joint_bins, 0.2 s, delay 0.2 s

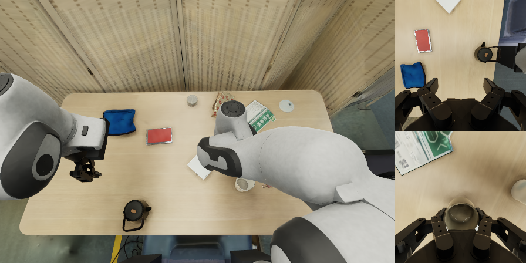R joints 8 16 4 -137 -1 151 42, 487 -141 66, -2 1 -100, -96 -28 2, 53. L joints 1 -32 -1 -143 -1 112 46, 382 244 339, 2 0 -100, -100 1 -2, 85. Camera 198 -36 872, 43 0 -90, -4 -100 -2

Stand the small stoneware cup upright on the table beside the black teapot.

135 123 132 123 128 128 142 38 128 142 128 146 128 125 129 255
